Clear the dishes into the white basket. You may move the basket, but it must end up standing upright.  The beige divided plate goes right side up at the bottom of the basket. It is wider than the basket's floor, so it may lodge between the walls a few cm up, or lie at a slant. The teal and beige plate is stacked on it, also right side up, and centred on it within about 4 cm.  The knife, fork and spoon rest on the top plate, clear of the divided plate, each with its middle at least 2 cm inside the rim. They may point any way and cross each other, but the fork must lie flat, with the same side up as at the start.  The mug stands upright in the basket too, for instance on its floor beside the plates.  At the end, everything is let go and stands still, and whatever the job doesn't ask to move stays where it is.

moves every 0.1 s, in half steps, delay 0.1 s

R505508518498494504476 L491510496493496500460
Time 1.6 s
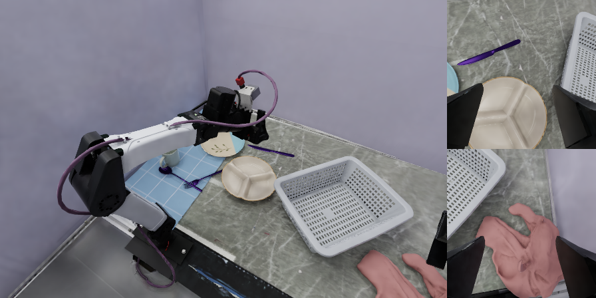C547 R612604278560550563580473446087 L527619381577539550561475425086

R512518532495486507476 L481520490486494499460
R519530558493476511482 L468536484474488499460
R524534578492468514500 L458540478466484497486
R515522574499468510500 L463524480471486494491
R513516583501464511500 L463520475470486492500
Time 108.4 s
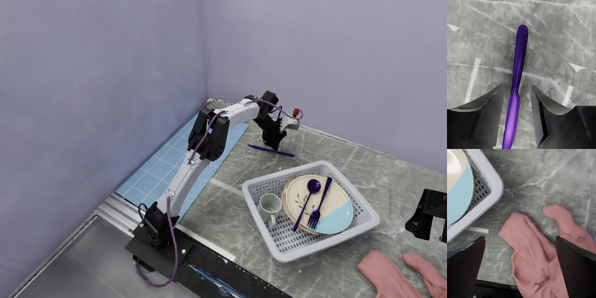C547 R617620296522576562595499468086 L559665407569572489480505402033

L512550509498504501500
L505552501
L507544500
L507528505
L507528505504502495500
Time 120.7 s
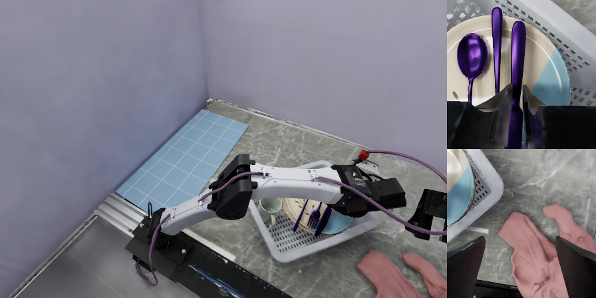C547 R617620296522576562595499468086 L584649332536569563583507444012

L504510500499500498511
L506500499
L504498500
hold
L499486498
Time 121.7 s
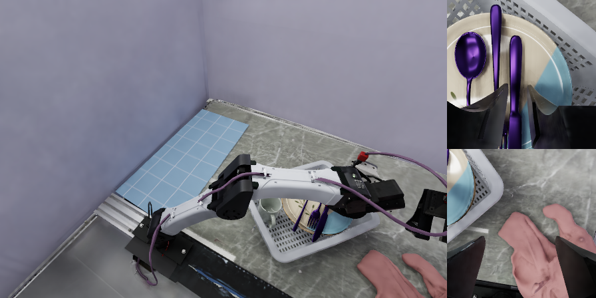C547 R617620296522576562595499468086 L584649332535570562583508444024

L399400521498496497540
L400412530496496493540
L410438535497496495540
L414462540498494497524
L419470544498494497519
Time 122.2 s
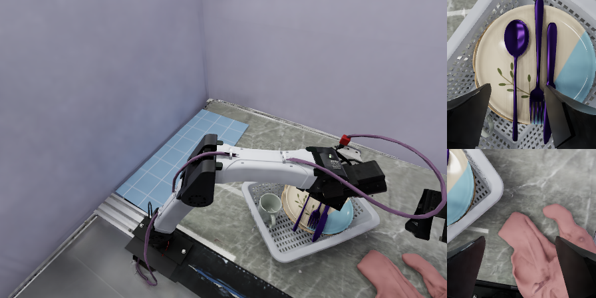C547 R617620296522576562595499468086 L566636334535570562583506445072

L419470544498496497508
L416464543
L417458545500498496500
L416460543
L416464543499498498500
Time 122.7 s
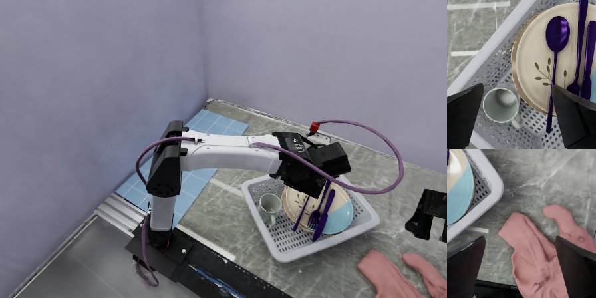C547 R617620296522576562595499468086 L550632341533571562586504449085

L414470542
L413472541500500500500
L412474539500500500500
L412474539
L414474540498500501500
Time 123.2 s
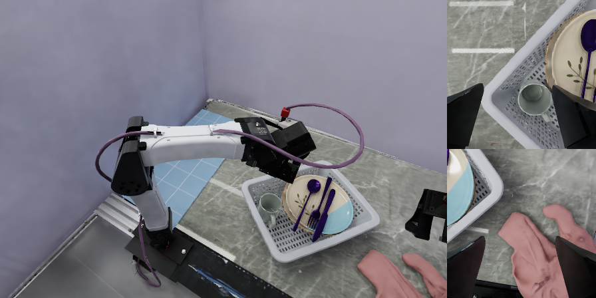C547 R617620296522576562595499468086 L532626350532571562588502452085

L418478538
L426482531
L435490523499504505500
L445494517499504505500
L458500510497504506500
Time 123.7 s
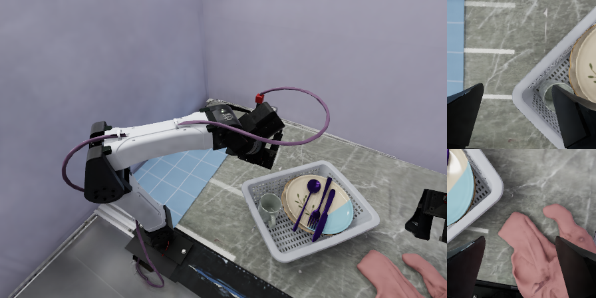C547 R617620296522576562595499468086 L520621356533570563589499455085

L461502508498504508500
L465504506498504508500
L465504506498504508500
L465504506498504508500
L466502505498504508500
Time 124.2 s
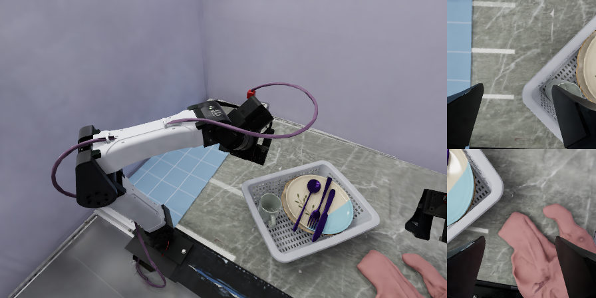C547 R617620296522576562595499468086 L516620358533570563589498455085

L466504505498504508500
L468504504498504508500
L471506502498504508500
L478508501498504508500
L483508498498504508500
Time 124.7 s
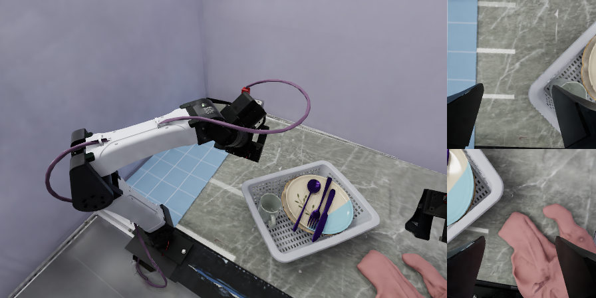C547 R617620296522576562595499468086 L513619359534570563589498454085

L485510497498502508500
L485508497498502508500
L485508497500502507500
L486508499500502507500
L488504500
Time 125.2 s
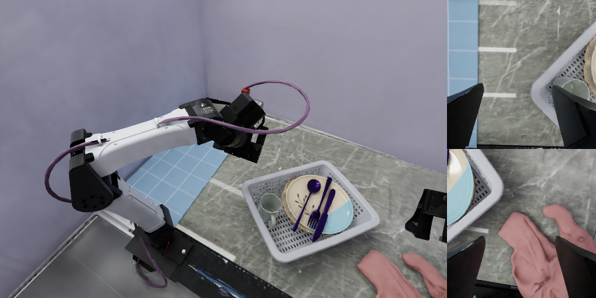C547 R617620296522576562595499468086 L511620359533571562589500454085

L494500501
hold
hold
hold
hold
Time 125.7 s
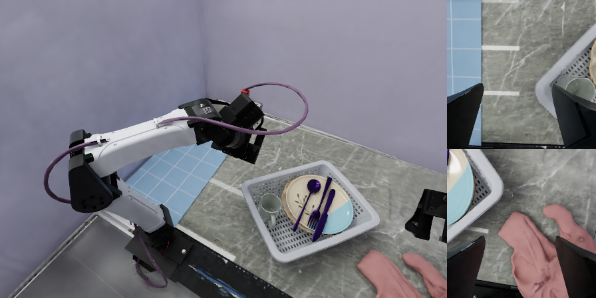C547 R617620296522576562595499468086 L510621359531572562588502453085

hold
hold
hold
hold
hold
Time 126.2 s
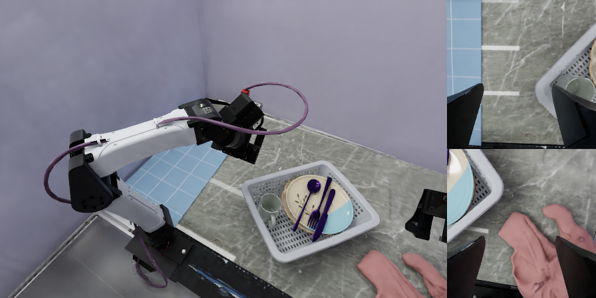C547 R617620296522576562595499468086 L510621359531572562588502453085

hold
hold
hold
hold
hold
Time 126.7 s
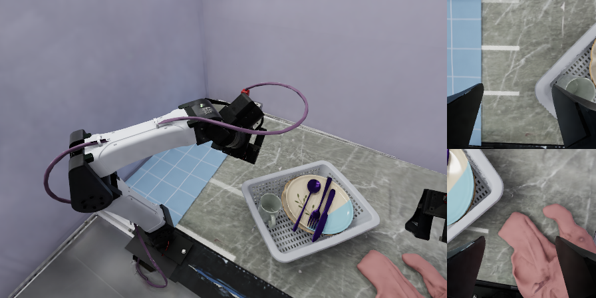C547 R617620296522576562595499468086 L510621359531572562588502453085

done
